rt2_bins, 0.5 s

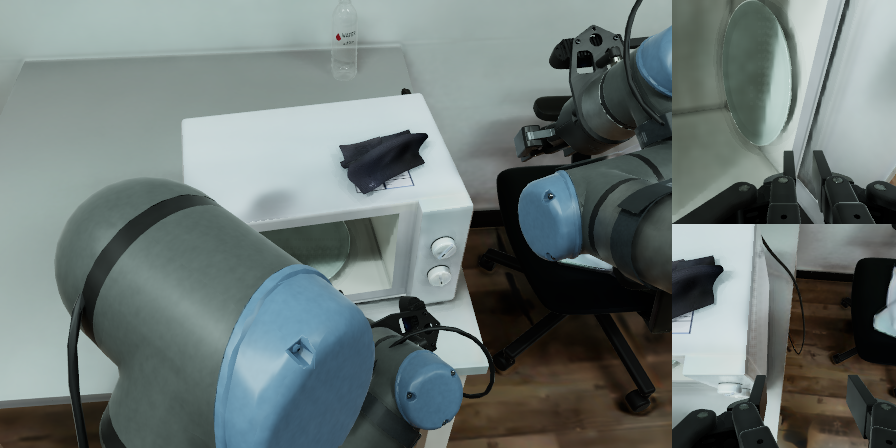R 533 -342 386, 57 7 -82, 11 -99 -1, 57. L 440 -32 150, 74 32 -59, -54 -24 -81, 14. Camera -122 -3 961, 68 -5 -73, -8 -100 0

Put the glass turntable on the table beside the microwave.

0 128 128 128 128 128 128 91 187 124 84 144 91 127 214
